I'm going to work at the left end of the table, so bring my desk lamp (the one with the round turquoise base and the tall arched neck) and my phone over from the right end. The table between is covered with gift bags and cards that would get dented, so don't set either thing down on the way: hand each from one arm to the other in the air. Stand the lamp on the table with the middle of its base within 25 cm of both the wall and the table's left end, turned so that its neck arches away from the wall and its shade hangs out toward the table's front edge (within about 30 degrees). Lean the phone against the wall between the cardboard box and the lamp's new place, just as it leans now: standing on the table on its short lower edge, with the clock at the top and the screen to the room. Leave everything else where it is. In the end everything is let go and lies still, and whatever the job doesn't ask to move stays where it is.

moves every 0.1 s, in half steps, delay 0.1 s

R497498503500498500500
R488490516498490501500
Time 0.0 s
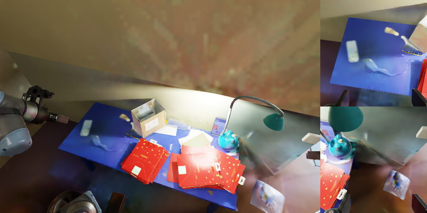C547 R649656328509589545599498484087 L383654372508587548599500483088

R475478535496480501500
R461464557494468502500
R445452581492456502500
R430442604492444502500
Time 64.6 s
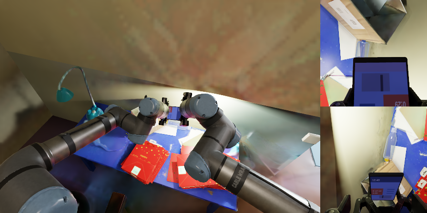C547 R522655389490577563488562422087 L507684410528577557512438578075

L357524609485444456490
L301530640483426441490
L327524615485438450490
L290526624484428440490
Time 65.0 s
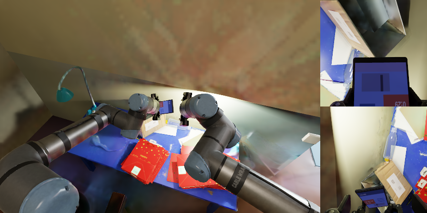C547 R522655389490577563488562422087 L493685421529576559487442581075

L257524625486420431490
L300520598488434443490
L266520598489426434490
L246518587490422430490
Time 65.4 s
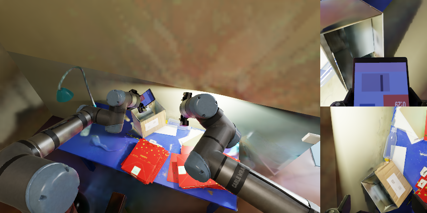C547 R522655389490577563488562422087 L467688436529572563450455574075

L294514565492438444490
L280512554493436442490
L287510542496438443490
L299508532497442447490
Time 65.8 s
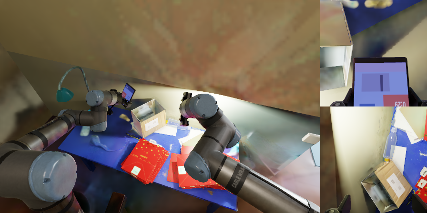C547 R522655389490577563488562422087 L438690446528566570420476555075

L335506521498454457490
L386506510497468470490
L433504505499482482490
L465504500499490490490
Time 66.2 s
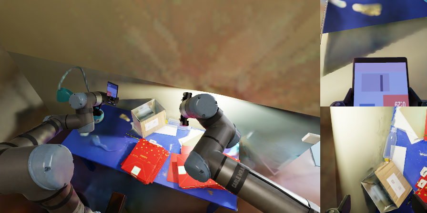C547 R522655389490577563488562422087 L420690448526562574409490540075

L483504499499496496490
L491504498
L496504499
L498504499
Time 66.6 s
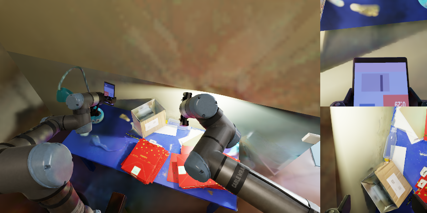C547 R522655389490577563488562422087 L417690448525562575408493537075

hold
hold
hold
hold
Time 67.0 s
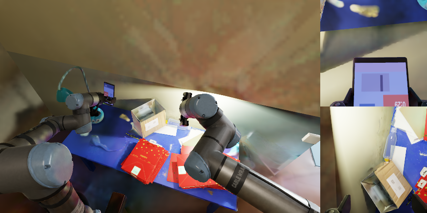C547 R522655389490577563488562422087 L417691448525562574407493537075

hold
L501508512502500499490
L506532542503498497490
L512572584505496494490
L523622627506494492490
L533674655507494490490
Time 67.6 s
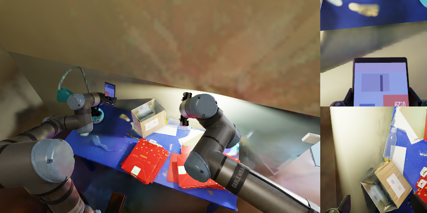C547 R522655389490577563488562422087 L418696454526561575407494537075

L545720666509492489490
L540684628508494491490
L544704616507494490490
L547710595507494490490
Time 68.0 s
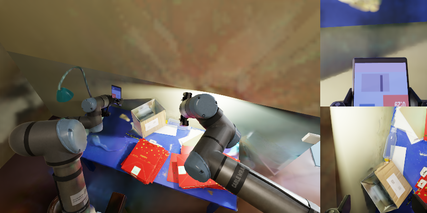C547 R522655389490577563488562422087 L422716470526558578406496534075

L548708580507494490490
L540676559506496492490
L530624537505498494490
L518576520
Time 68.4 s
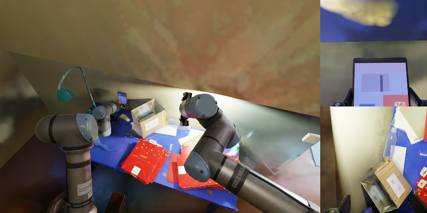C547 R522655389490577563488562422087 L427741481526554580405499532075

L509542510
L506520505
L503510503
L502506501
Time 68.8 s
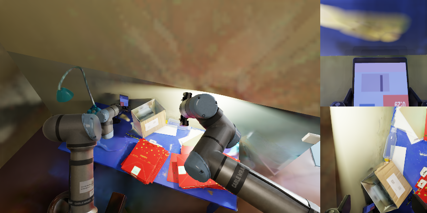C547 R522655389490577563488562422087 L428746482527554580405500532075

L502504501
hold
hold
hold
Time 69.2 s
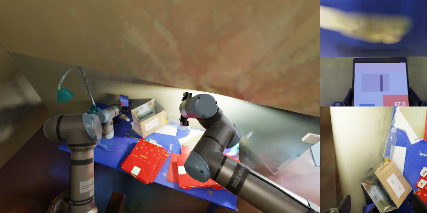C547 R522655389490577563488562422087 L429747482527553580405500532075

hold
L499500502
hold
L501502504
L501506504
L501508504
L501508504
L501508504
L501508504
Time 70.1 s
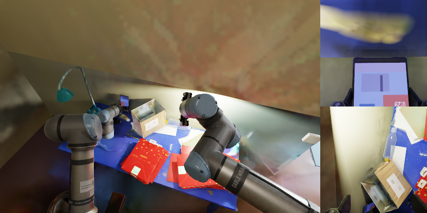C547 R522655389490577563488562422087 L429747483527553580405500532075

L501508504
L502508506
L504508505
L504508505
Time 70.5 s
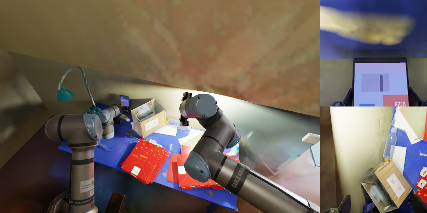C547 R522655389490577563488562422087 L429748484527553580405500532075

L503508503
L501508504
L501508504
L501506504
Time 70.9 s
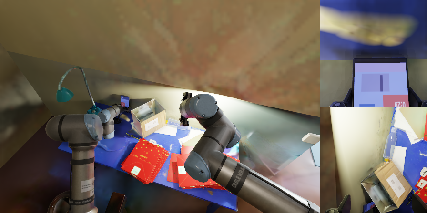C547 R522655389490577563488562422087 L429749484527553580405500532075

L501508504
L501508502
L502508501
L502510499
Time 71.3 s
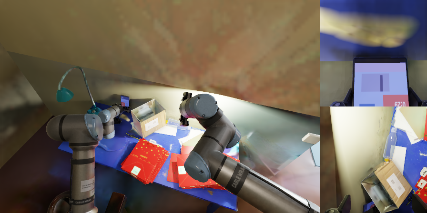C547 R522655389490577563488562422087 L429749485527553580405500532075

L502510499
L500500500
hold
hold
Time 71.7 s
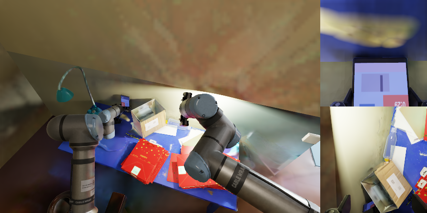C547 R522655389490577563488562422087 L429750485527553580405500532075

hold
L501500502496500501490
L501500502492500502490
L501500502492500502514
L501500502492500502514
L501500502496500501514
